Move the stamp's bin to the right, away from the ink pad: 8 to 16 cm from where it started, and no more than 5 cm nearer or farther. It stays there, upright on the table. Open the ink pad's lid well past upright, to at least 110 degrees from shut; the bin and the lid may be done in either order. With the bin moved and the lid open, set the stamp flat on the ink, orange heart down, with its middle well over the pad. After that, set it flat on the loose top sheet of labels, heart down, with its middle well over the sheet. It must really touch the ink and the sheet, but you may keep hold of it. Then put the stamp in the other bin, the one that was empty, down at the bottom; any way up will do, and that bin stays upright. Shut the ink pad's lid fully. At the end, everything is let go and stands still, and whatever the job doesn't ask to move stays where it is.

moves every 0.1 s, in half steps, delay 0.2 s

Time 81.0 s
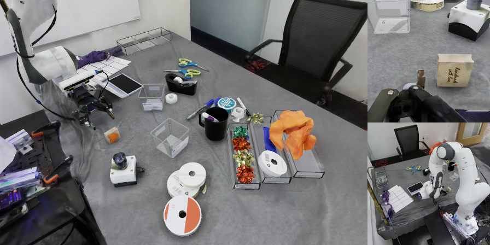C543 R421641399566536434429501429075e389504405

R493500492
R495500495
R495500497
R496498499
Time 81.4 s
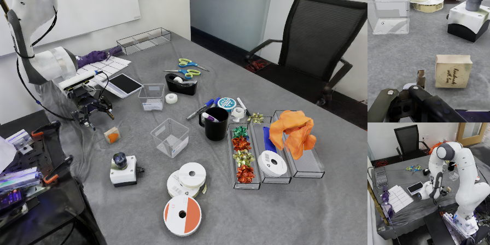C543 R421641398567534434429500429075e389504405

hold
hold
hold
hold
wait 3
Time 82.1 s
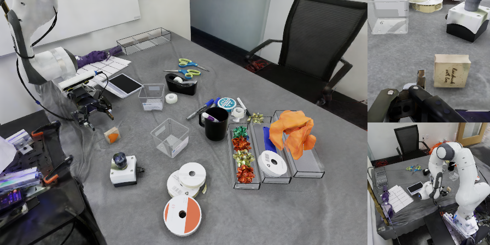C543 R421641398566534433429500429075e390505405

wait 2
R511510488
R521518478
R529528470
R534534468
R528534475
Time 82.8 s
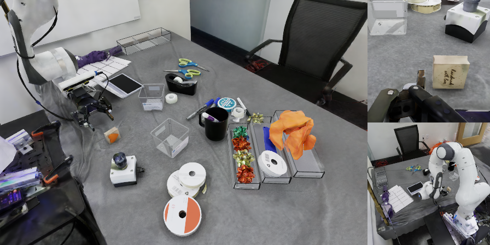C543 R422641396566533433428500430075e390505405

R523536480
R520534486505496503500
R519534488506496501500
R514530491506498501500
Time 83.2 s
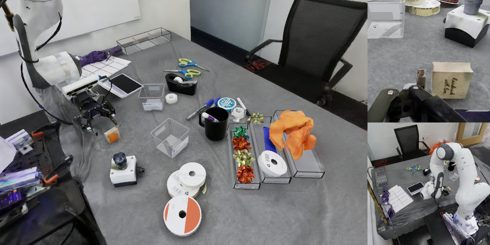C543 R425643393566532432429498430075e392507405

R512530490506498501500
R514532491508498502500
R517532489508498502500
R515532489508498502500
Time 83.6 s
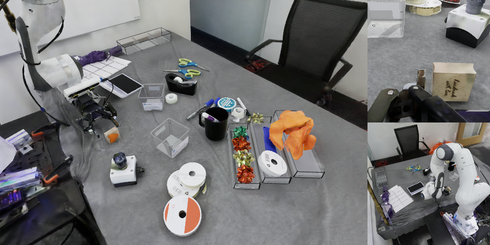C543 R426644392566531432429498430075e393508405

R512530490507500504500
R510526494505500503500
R507524497506498501500
R507522497506498501500
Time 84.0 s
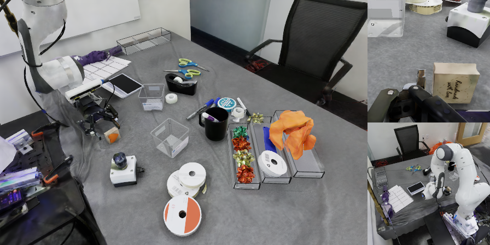C543 R428645390566532432429498430075e394509405

R506522499506498501500
R506520499506498501500
R505518497506498501500
R503512497
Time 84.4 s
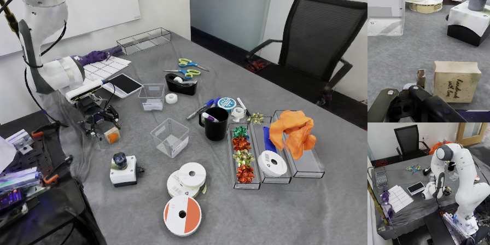C543 R428647390567533433429499429075e394509405

R500506498
hold
hold
hold
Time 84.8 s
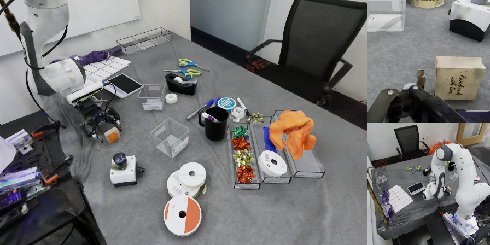C543 R428648390567534434429500429075e395510405

hold
R500496500500500500460
R500496500500500500460
R500498500500500500460
R500498500500500500460
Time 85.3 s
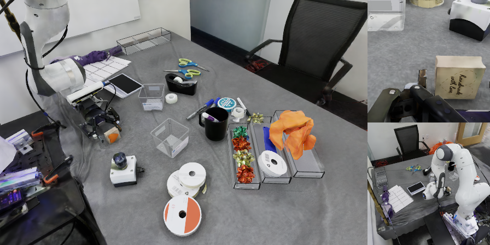C543 R428649390567534434429500429063e395510405

R500496500500500500460
R500496500500500500460
R500498500500500500460
R500498500500500500460
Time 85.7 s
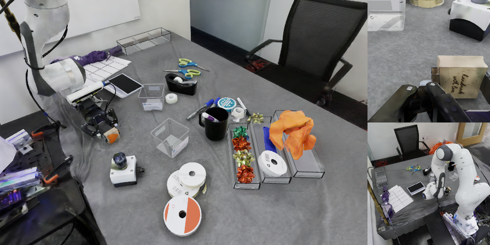C543 R428649390567534434429500429048e395510405

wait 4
R500470500
R500444500502500502490
R497438503510502510490
R495442505517502518490
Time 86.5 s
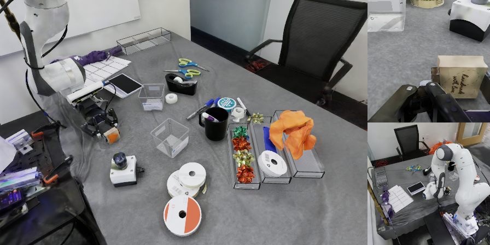C543 R429647390567534434430501429048e394507403

R494456507525504528490
R495470505532504534490
R493474513535504536490
R494474519535504536490
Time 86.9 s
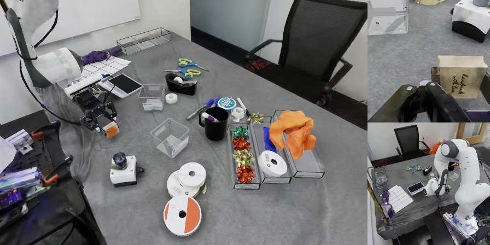C543 R429643392563546438429503430048e391498396

R491466539533502534490
R490458555534502532490
R488450571530500529490
R488444581527500526490
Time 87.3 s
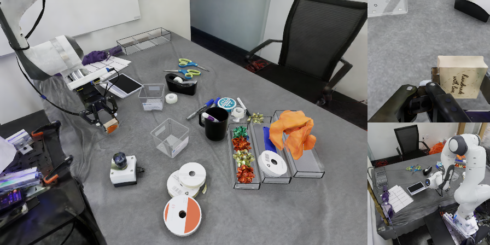C543 R428640398549571449425504433048e384486383

R490448572520498521490
R490450574517498518490
R491452578517498518490
R492452584516498520490
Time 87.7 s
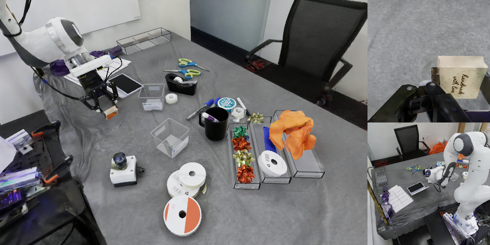C543 R427634408541581458424505435048e377480378

R498460567513498515490
R501460570513498515490
R498460575515498516490
R497456587517500518490
